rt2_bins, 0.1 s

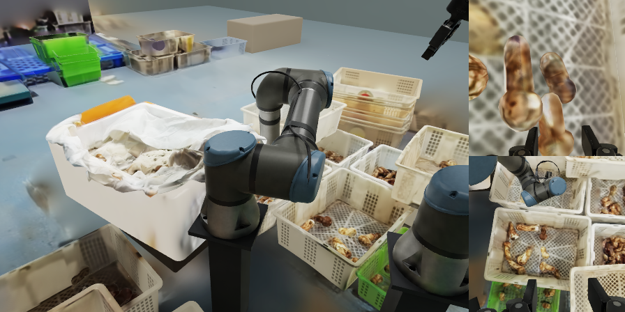R 499 -206 752, 13 33 -93, 93 -36 0, 50. L 645 271 40, -2 56 -83, 45 75 49, 44. Camera -580 16 979, 81 28 -52, 33 -94 0

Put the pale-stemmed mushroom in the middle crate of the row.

0 128 128 128 128 128 128 111 128 128 129 128 128 128 126
